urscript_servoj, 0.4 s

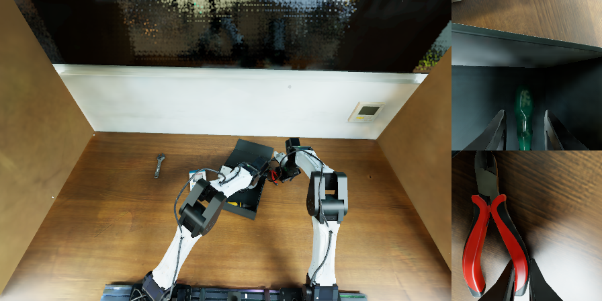R joints 2 135 105 -52 -4 -22, 487 -224 15, 15 8 -99, 41 -91 -1, 13. L joints -39 137 107 -47 -35 -112, 453 14 42, 50 33 -80, 86 -30 42, 31. Camera -60 45 901, 62 0 -78, 3 -100 2
servoj([0.0323, 2.3537, 1.8284, -0.9000, -0.0734, -0.3870]) # right
rq_move(224) # right
servoj([-0.6741, 2.3838, 1.8673, -0.8232, -0.6154, -1.9539]) # left
rq_move(179) # left

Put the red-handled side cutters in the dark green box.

servoj([-0.0007, 2.2270, 1.7110, -0.9205, -0.0729, -0.4450]) # right
rq_move(255) # right
servoj([-0.6691, 2.2237, 1.9482, -0.9013, -0.6000, -1.9083]) # left
rq_move(178) # left
